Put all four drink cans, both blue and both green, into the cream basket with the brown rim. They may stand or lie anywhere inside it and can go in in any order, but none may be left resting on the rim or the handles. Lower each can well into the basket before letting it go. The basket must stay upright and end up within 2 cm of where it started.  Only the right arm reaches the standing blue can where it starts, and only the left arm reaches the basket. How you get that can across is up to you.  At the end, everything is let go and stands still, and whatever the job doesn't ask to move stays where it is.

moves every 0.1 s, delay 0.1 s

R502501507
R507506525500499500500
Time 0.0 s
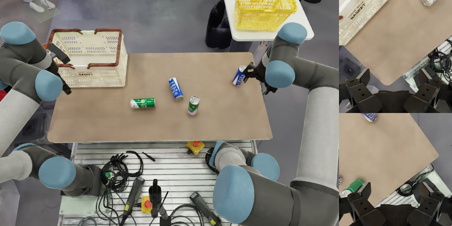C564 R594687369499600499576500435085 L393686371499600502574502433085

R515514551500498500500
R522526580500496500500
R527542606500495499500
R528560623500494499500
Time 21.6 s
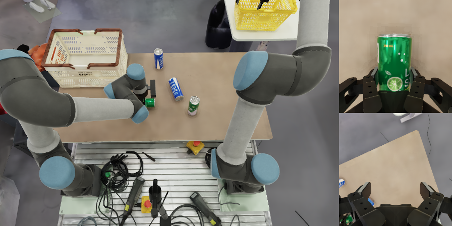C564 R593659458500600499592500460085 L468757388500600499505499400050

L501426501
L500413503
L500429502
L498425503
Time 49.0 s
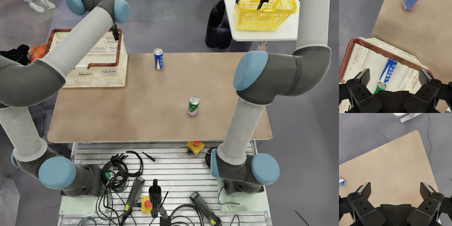C564 R593659458500600499592500460085 L438689450501600501542501409085

L502501501
hold
hold
hold
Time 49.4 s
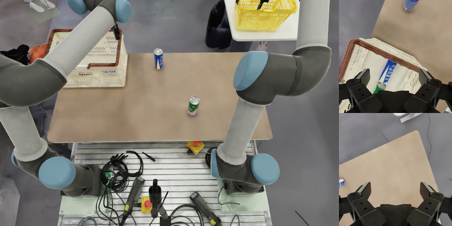C564 R593659458500600499592500460085 L439689450500600501543501410085

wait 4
L514509505500499499500
L552531517499496499500
L601562527499492499500
L595558524499493500500
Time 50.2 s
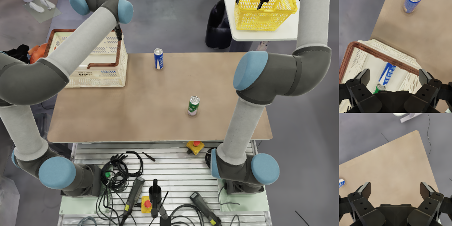C564 R593659458500600499592500460085 L443691451500600500544500410085

L627580523500491500500
L598563515500493500500
L611574510500492500500
L598567505500493500500
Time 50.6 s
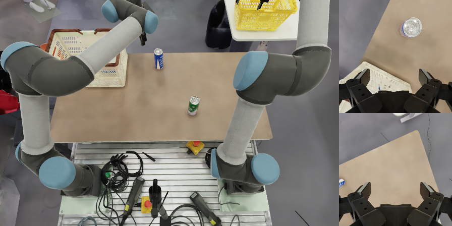C564 R593659458500600499592500460085 L472710457500600500550500413085

L574551502500494500500
L549534500500496500500
L528519499
L514509499
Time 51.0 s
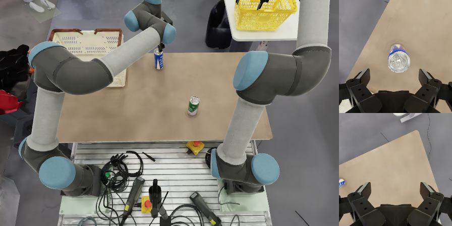C564 R593659458500600499592500460085 L488721458500600500554500416085

L507504500
L504502500
L502501500
hold
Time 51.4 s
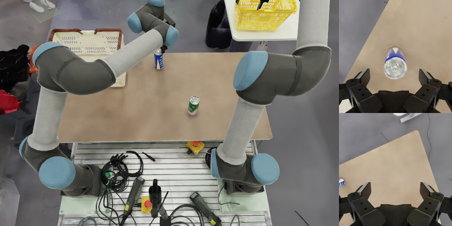C564 R593659458500600499592500460085 L490723458500600500554500416085

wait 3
L498505499
L498510499
L498515498
L498519498
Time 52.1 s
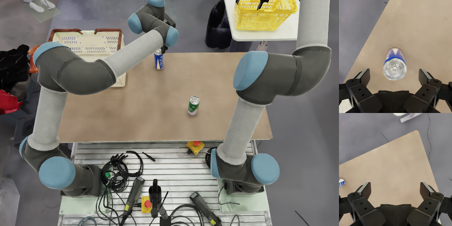C564 R593659458500600499592500460085 L491724458500600500555500416085

L498522498
L498524498
L498525498
L498525499
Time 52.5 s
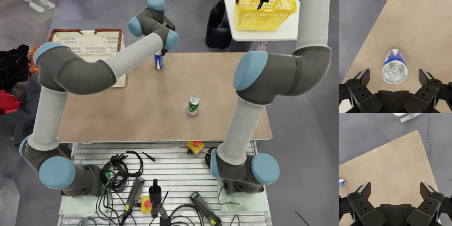C564 R593659458500600499592500460085 L490729457500600500555500416085

L498524499
L498524499
L498521499
L499519499
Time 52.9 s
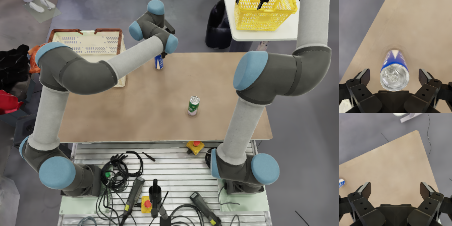C564 R593659458500600499592500460085 L490734457500600500555500416085

L499515499
L498511499
L498507499
L498505499
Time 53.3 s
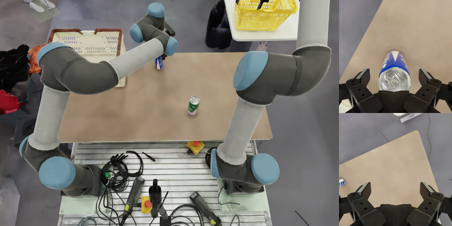C564 R593659458500600499592500460085 L490736457500600500555500416085

L498504499500500500460
L498503499500500500460
L498503499500500500460
L499501499
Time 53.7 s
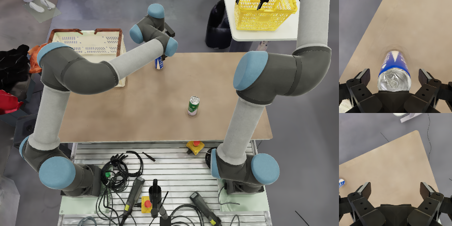C564 R593659458500600499592500460085 L490737457500600500554500416070

L499500499500500500460
L500498500500500500460
L500482500500499500460
L500465500500498500460
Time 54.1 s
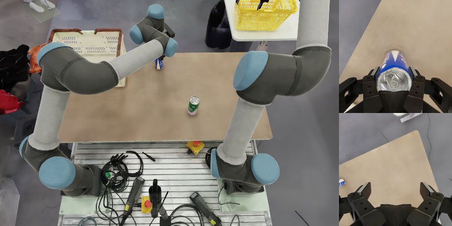C564 R593659458500600499592500460085 L490738457500600500554500416050

L500441500500492500460
L500420501500486499490
L501430501501487499490
L498422501501483499490
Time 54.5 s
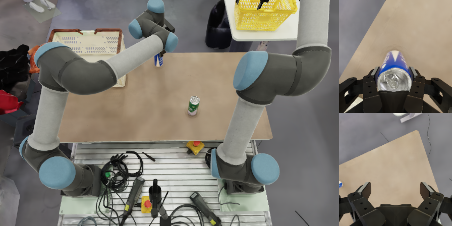C564 R593659458500600499592500460085 L490726457499600499560500420050

L495417500501481499490
L485410497501478499490
L486426497501482499490
L478423495501481499490
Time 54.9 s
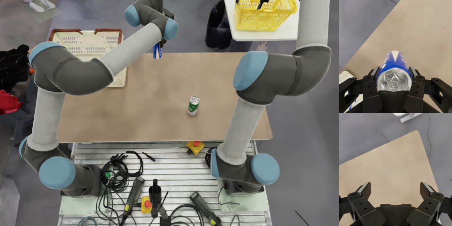C564 R593659458500600499592500460085 L488709457499600499572500430050

L464427492501480499490
L451426489501477499490
L457441490501482499490
L448444488501480499490
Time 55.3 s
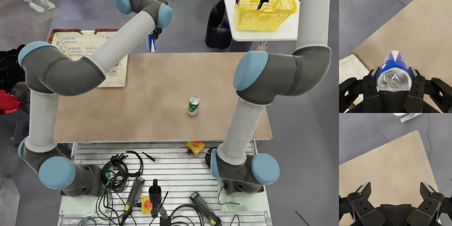C564 R593659458500600499592500460085 L481695455500600499581500441050

L441447486501480499490
L432446483501477499490
L444457486500482499490
L440455484500481499490
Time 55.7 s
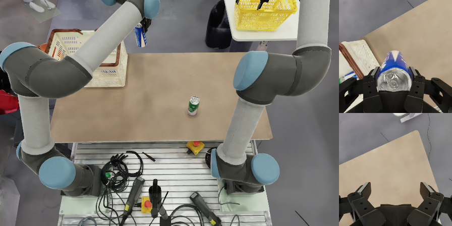C564 R593659458500600499592500460085 L467684452500600500590500456050

L437454483500480500490
L430450482500477500490
L443459485501482500490
L439456484501481500490
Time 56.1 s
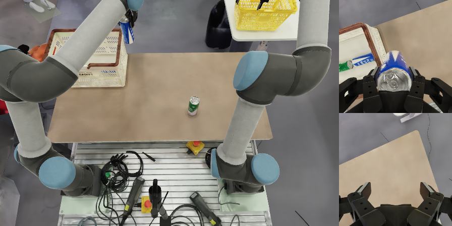C564 R593659458500600499592500460085 L451673449500600499596500473050

L436454483501480500490
L432452482501478500490
L428450482501477500490
L445460486501482499490
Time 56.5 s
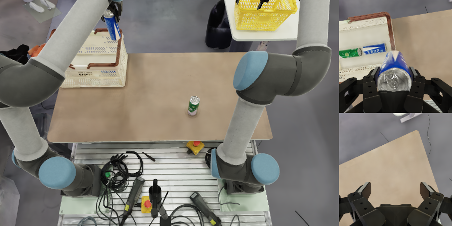C564 R593659458500600499592500460085 L435663445500600499599500489050

L462470490501488499490
L478480494501493499490
L489486496501497499490
L495489497
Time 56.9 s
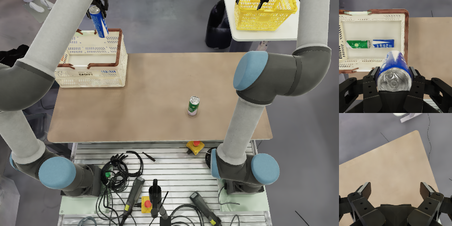C564 R593659458500600499592500460085 L427658443500600499600500499050

L498491498
L499492498
L500494499
L500497500
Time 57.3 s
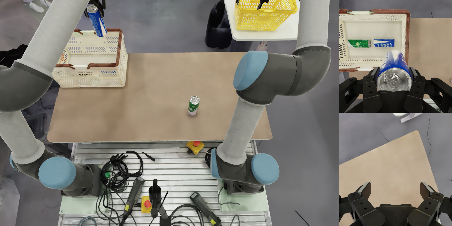C564 R593659458500600499592500460085 L426656442501600500600499500050

hold
hold
hold
L501502500
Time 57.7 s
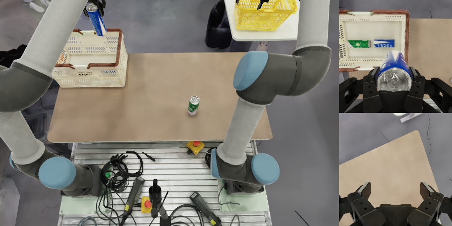C564 R593659458500600499592500460085 L426656442501600500600499500050

L501502500
L501502500
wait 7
L496508506
L487531520
L473564538
L453603554
L458591546
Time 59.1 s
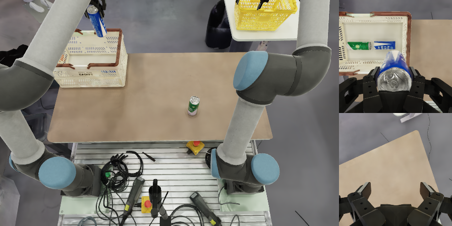C564 R593659458500600499592500460085 L424662446501600500600499500050

L441616549
L454589534
L438612534
L451586524
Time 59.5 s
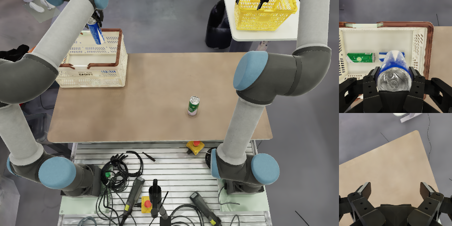C564 R593659458500600499592500460085 L411689459501600500600499499050

L436607521
L428617515
L440595510
L440592504
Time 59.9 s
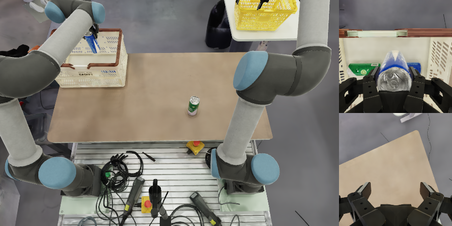C564 R593659458500600499592500460085 L396715464501600500600499499050

L452573500
L466551498
L478533498
L487518498
